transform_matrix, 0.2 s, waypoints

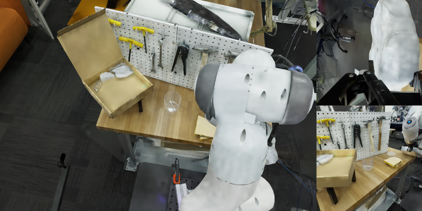R 365 -198 110, 9 -72 -68, -8 68 -73, 48. Camera -130 162 1086, 51 9 -85, 18 -98 0
matrix: -0.992 -0.085 0.090 0.365 -0.124 0.679 -0.724 -0.198 0.000 -0.729 -0.684 0.110; gripper: 0.048

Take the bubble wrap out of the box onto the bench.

matrix: -0.994 -0.084 0.077 0.361 -0.114 0.739 -0.664 -0.180 -0.002 -0.668 -0.744 0.062; gripper: 0.087
